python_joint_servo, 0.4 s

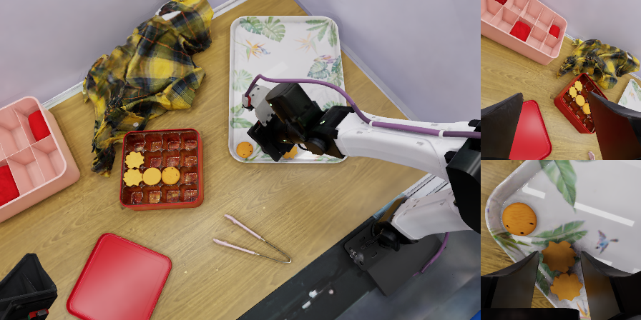R joints 13 90 44 -9 -4 -6, 333 -221 34, 54 19 -82, 33 -94 0, 54. L joints -5 45 47 -17 -6 -33, 306 280 290, 96 3 -27, 17 -85 50, 84. Camera 150 -5 752, 24 -16 -96, -58 -82 -1
right.servo_j([0.222, 1.570, 0.763, -0.152, -0.062, -0.102])
right.gripper.move(0.054)
left.servo_j([-0.090, 0.792, 0.828, -0.301, -0.110, -0.574])
left.gripper.move(0.084)

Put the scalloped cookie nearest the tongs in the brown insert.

right.servo_j([0.225, 1.601, 0.766, -0.149, -0.055, -0.092])
right.gripper.move(0.055)
